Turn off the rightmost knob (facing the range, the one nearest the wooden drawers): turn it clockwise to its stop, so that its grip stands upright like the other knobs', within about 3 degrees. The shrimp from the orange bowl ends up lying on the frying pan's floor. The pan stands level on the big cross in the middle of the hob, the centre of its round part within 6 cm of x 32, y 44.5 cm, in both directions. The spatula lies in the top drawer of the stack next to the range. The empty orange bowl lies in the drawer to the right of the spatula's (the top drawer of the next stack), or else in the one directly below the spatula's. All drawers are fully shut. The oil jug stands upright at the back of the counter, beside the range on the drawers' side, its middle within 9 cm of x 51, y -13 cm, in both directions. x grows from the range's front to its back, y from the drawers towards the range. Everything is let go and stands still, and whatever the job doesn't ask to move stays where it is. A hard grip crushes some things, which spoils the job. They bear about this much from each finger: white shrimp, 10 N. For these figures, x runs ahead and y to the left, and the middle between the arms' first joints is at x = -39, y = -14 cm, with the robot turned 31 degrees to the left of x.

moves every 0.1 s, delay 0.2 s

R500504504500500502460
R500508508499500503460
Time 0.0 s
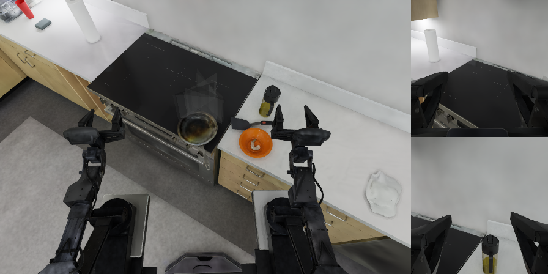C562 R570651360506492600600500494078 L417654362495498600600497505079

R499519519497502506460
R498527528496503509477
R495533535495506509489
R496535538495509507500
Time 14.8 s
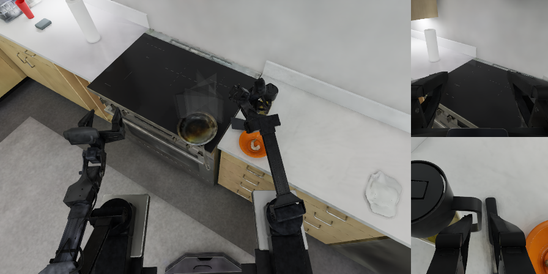C562 R581742420583556499498501400022 L417655362495498600600497505079

R504503498
R504503498
R504502499
R503501500
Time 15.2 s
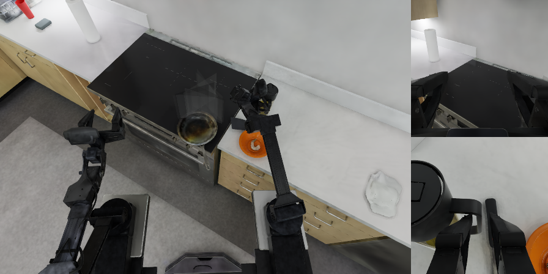C562 R582742420583556499498501400022 L417655362495498600600497505079

R503501500
R502502499
hold
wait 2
R500499500500500500479
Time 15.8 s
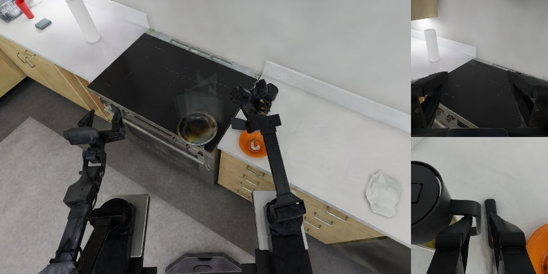C562 R582743420583556499498501400022 L417655362495498600600497505079

R501500500500500500479
R501499500500500500490
R500500500500500500495
R500499500500500500495
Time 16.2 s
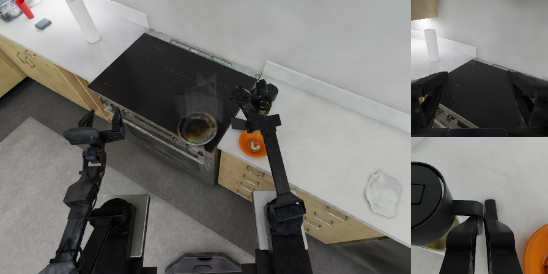C562 R582743420583556499498501400006 L417655362495498600600497505079

R500500500499500500495
R500489500500500500495
R500480500502501500495
R500471500
R499463502504502500495
R499465505505502500495
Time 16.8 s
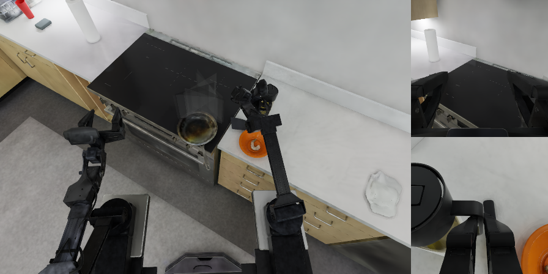C562 R583742418583556497497499400006 L417655362495498600600497505079

R499470507505501500495
R499478507504500500495
R499480507504500500495
R499479508505500500495
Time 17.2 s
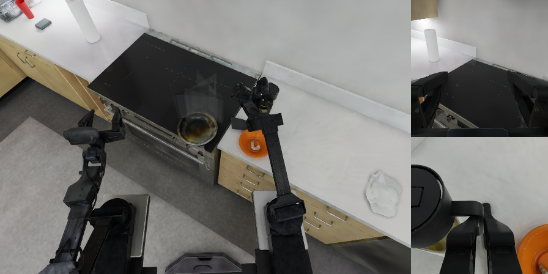C562 R582738418582557496496499400006 L417655362495498600600497505079

R500479508505500499495
R500483506504500499495
R499488505503500499495
R499494503
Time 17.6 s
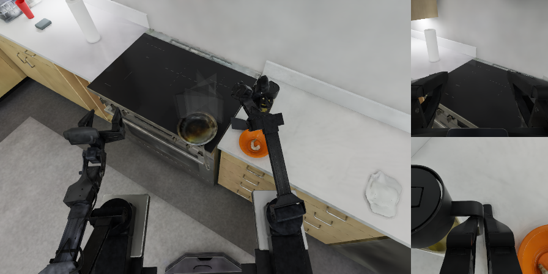C562 R583735419583556497496501400006 L417655362495498600600497505079

R499496503
R500498502
hold
hold
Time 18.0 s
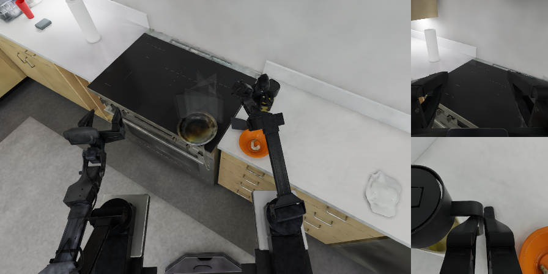C562 R583733419583556498496503400006 L417655362495498600600497505079

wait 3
R505500505500496500495
R510500510500492500495
R523500523499481500495
R537500533498473500495
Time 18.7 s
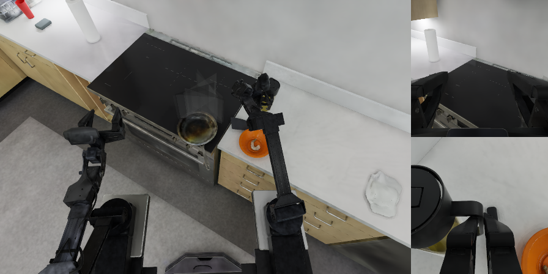C562 R583732422583556503500505400006 L417655362495498600600497505079

R547500542498467500495
R551500545498465500495
R550499546499463500495
R547500546499463500495
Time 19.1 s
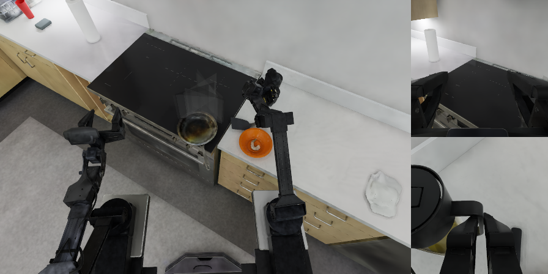C562 R597731436577556532536504407006 L417655362495498600600497505079

R543501545499462500495
R541503544499463500495
R531508536501470501495
R522520526501477503495
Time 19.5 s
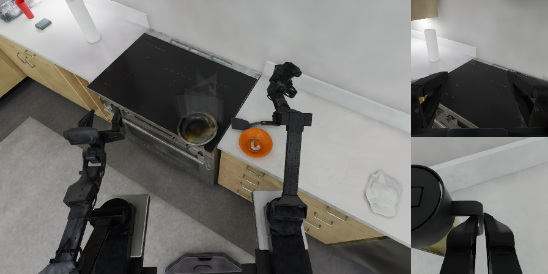C562 R613729452556555562574501433006 L417655362495498600600497505079

R511537515500487504495
R503543512500495505495
R497542506499498504495
R495537503500499503495
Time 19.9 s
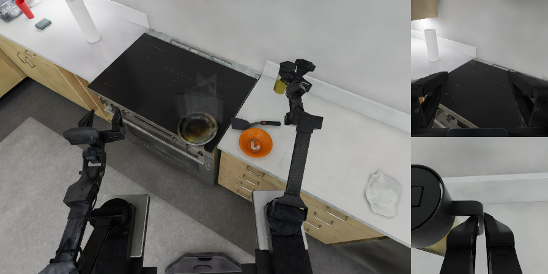C562 R622734460543554572585501448006 L417655362495498600600497505079

R495528501500499503495
R495520500500499503495
R495514500
R496514499499500503495
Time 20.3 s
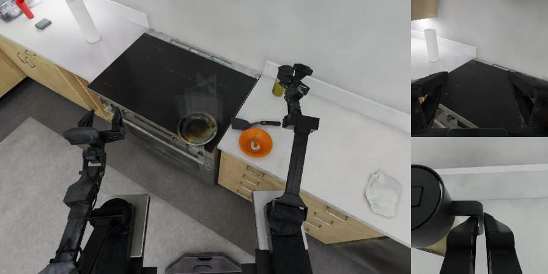C562 R622740461543554572586501448006 L417655362495498600600497505079

R496514499499500503517
R496513499499500503517
R496513499499499502513
R497514497
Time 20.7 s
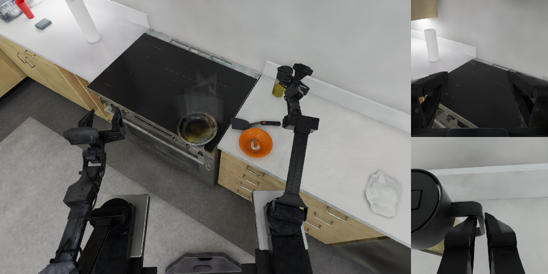C562 R622739461542554573585504448020 L417655362495498600600497505079

R497511498
R498510497
R498506498
R499503499
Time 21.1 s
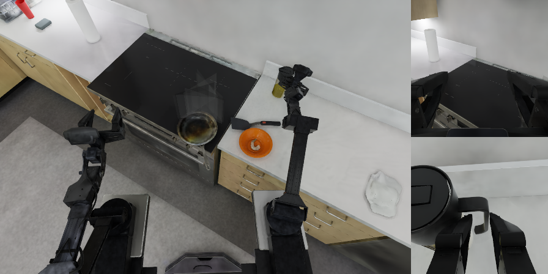C562 R621742461541555573586504448022 L417655362495498600600497505079

R499503499
R499501499
hold
hold
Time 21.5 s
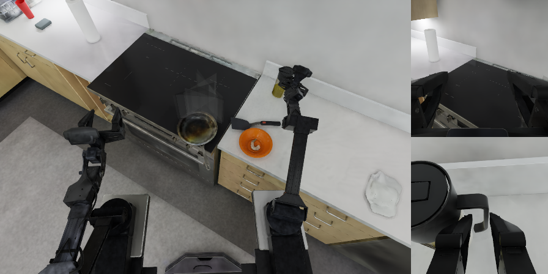C562 R621743461541555572586504448022 L417655362495498600600497505079

R499500496
R499498494
R497487487
R494471483
R489457477503500499500
